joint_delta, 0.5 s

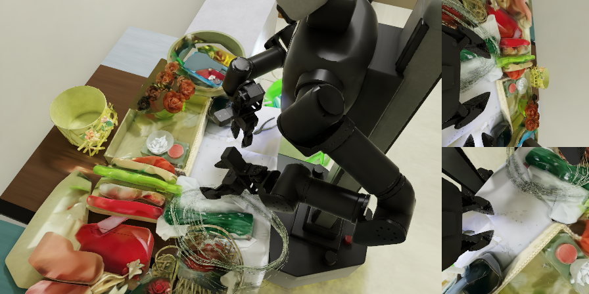R joints -23 -17 55 -101 -103 86 -78, 220 2 82, 8 10 -99, 79 -61 0, 45. L joints 60 13 5 -143 10 25 1, 263 233 173, 80 -11 -59, -15 -99 -1, 92. Camera 14 756 1264, 19 -50 -84, -94 -35 0

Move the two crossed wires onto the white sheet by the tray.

R420531621580447431492499
